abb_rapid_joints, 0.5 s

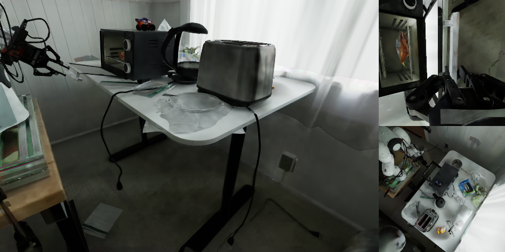R joints 45 17 38 -152 -84 114 68, 207 323 47, 80 -12 -58, -59 -5 -81, 29. Camera 115 -648 236, 56 67 -49, 78 -63 2
MoveAbsJ [44.7,16.8,37.6,-152.4,-84.0,113.8,67.7], vmax, fine, tool0;
g_MoveTo 28.7;

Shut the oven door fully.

MoveAbsJ [44.2,19.9,35.6,-150.6,-86.9,113.6,69.0], vmax, fine, tool0;
g_MoveTo 29.0;
